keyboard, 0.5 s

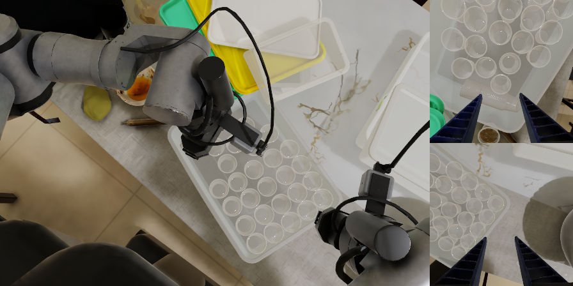R 230 670 1, 8 97 25, 94 0 -33, 46. L -1 721 173, 21 97 -12, -50 0 -87, 60. Camera 821, 0 97 23, 100 0 0

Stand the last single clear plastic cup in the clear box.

L> a15 r1 w40 k4 q20 l5
